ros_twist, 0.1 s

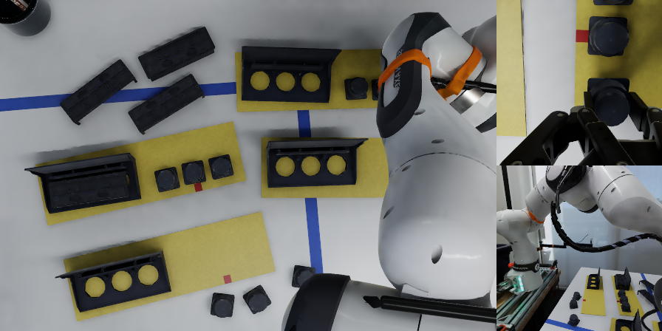R 621 -339 61, 2 0 -100, 100 -5 2, 41. Camera 458 72 966, 5 -7 -100, -11 -99 6

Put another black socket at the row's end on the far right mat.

twist: {linear: {x: 0.002, y: 0.017, z: -0.032}, angular: {x: 0.00, y: 0.00, z: 0.00}}
gripper: {position: 0.001}
